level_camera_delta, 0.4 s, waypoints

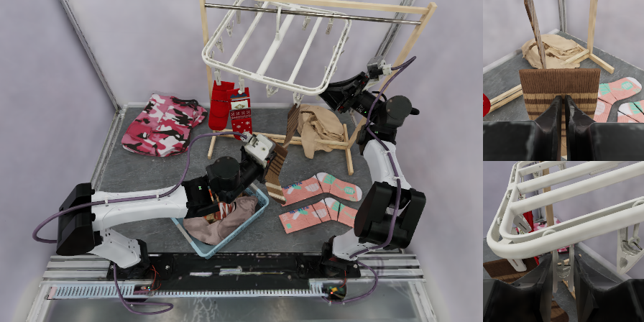R 243 475 590, -80 -24 55, 56 3 83, 18. L 98 561 418, 69 -4 73, 73 5 -68, 2. Camera 891, 2 82 57, 100 -2 0

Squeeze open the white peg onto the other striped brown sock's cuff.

R501499499501496499482 L552474507508493488498
